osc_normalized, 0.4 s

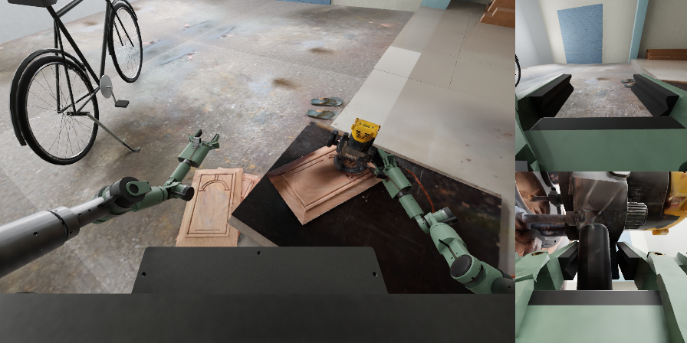R 770 -528 134, 98 17 2, -2 -1 100, 44. L 890 230 165, 94 -34 0, -34 -94 0, 75. Base. Camera 106 1 868, 62 0 -79, 0 -100 0

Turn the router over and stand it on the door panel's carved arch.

[-0.012, -0.007, -0.031, -0.028, 0.017, -0.008, 1.00, 0.000, 0.000, 0.000, 0.000, 0.000, 0.000, -1.00, 0.000, 0.000, 0.000]
